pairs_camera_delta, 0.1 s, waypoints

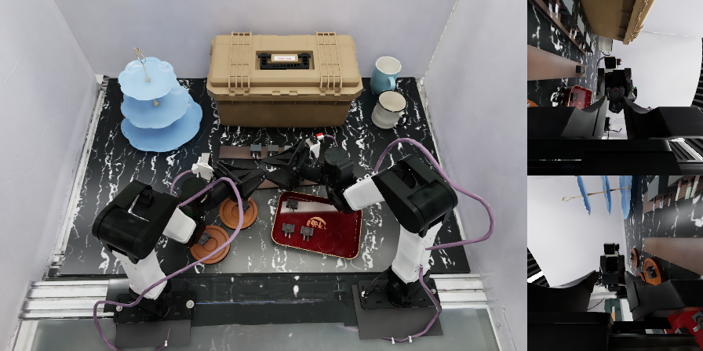R 14 -23 948, -90 -31 30, 6 60 80, 58. L -17 -2 935, 71 -59 39, -5 -59 -80, 31. Camera 946, 0 -49 -87

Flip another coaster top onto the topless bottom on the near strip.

R: position x=+0 y=+1 z=-1 rotation rx=+0.3 ry=-0.1 rz=-0.4 grip=-38 | L: position x=+0 y=+0 z=+0 rotation rx=+0.4 ry=-0.3 rz=+0.5 grip=-11
